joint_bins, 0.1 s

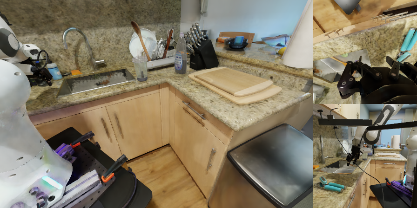R joints 28 -8 43 -153 9 167 15, 188 464 252, 16 30 -94, -73 67 9, 89. Camera 49 -433 513, 66 52 -55, 59 -81 -6

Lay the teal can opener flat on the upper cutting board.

132 133 131 126 126 139 127 255
